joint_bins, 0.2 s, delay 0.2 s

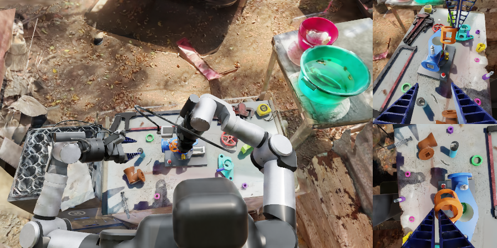R joints -85 -34 48 -84 -92 89 -111, 384 48 243, -8 43 -90, 99 -2 -11, 8. L joints -19 68 2 -101 113 73 147, 391 217 256, 25 -78 -57, -95 -30 -1, 56. Camera 18 17 1204, 44 -1 -90, -6 -100 -2

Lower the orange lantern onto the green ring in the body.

115 140 138 149 134 138 123 0 128 118 128 130 114 128 126 140
